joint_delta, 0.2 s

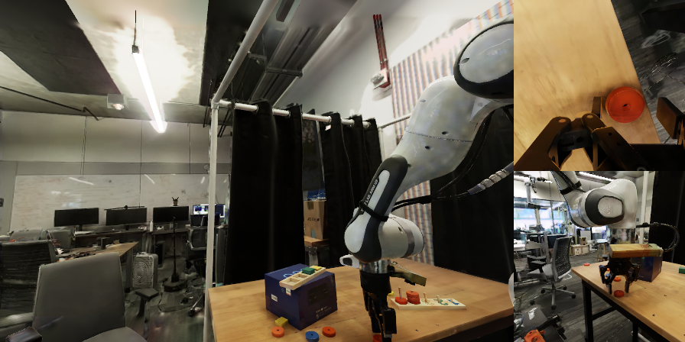R joints -25 -9 22 -158 9 149 -72, 383 -29 18, -1 2 -100, -87 50 2, 53. Camera -57 508 389, 90 -40 15, -40 -92 -5

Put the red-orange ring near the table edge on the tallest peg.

R497510502501480514514501
